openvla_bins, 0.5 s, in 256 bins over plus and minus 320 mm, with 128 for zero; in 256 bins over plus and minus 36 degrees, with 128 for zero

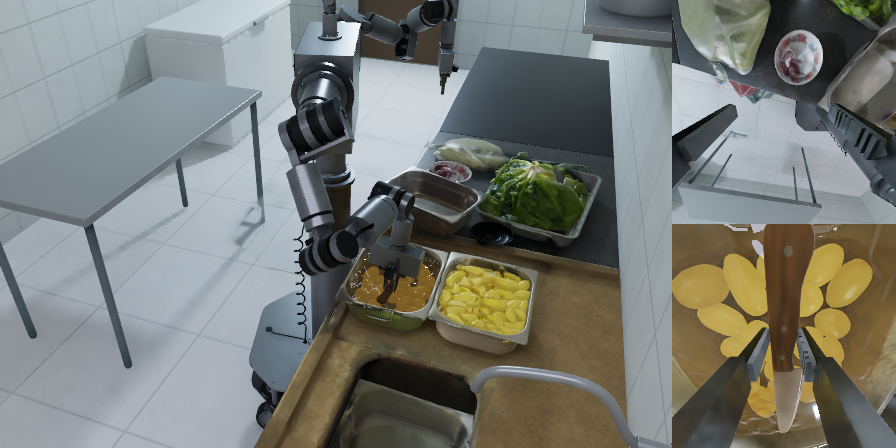R 157 180 1715, -10 80 60, -91 -32 28, 23. L 401 -517 2233, 0 83 56, -9 56 -82, 78. Base. Camera 1222, 0 -83 -56

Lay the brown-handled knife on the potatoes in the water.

127 135 133 128 129 128 0 128 128 128 128 128 128 254 128 128 128
